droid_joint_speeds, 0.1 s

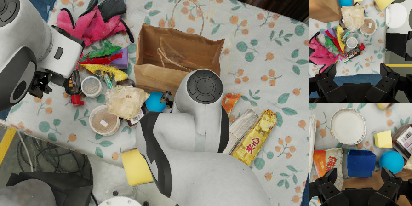R joints 28 3 -2 -151 5 154 160, 390 -59 94, 0 4 -100, 7 100 4, 85. L joints -1 -40 0 -153 -1 114 45, 335 242 305, 0 -1 -100, -100 0 0, 85. Camera 203 -44 1125, 17 7 -98, 37 -93 0

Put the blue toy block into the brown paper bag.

[0.00, 0.20, 0.03, 0.01, 0.08, 0.21, -0.07, 0.00, 0.00, 0.00, 0.00, 0.00, 0.00, 0.00, 0.00, 0.00]
